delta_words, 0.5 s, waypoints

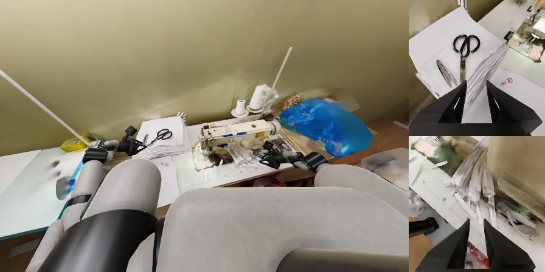R 331 604 353, -49 80 35, 62 4 79, 28. L -371 522 412, 44 68 58, 79 1 -61, 39. Base. Camera 669, -1 74 68, 100 2 0

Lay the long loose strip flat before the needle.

R right 52 down 6 away 22 tipaway 2 ccw 7 tipright 1 open 1 L right 0 open 1
